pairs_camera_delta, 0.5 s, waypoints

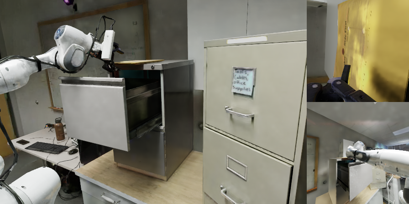R -169 -214 1084, 60 19 78, -13 98 -14, 87. Camera 735, -5 -97 -23

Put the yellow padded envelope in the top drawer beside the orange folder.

position x=+3 y=-51 z=+11 rotation rx=+0.1 ry=-0.7 rz=+1.7 grip=-64
